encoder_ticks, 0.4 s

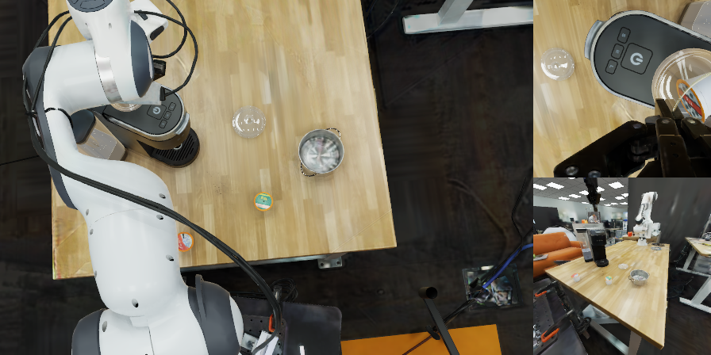R joints 14 9 5 -96 1 106 15, 587 196 433, 2 3 -100, -4 100 3, 4. Camera 192 -96 1471, 21 2 -98, 10 -100 0
2202,2149,2101,958,2059,3258,2220,4

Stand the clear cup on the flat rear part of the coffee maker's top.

2277,2325,2123,1186,2024,3186,2340,0
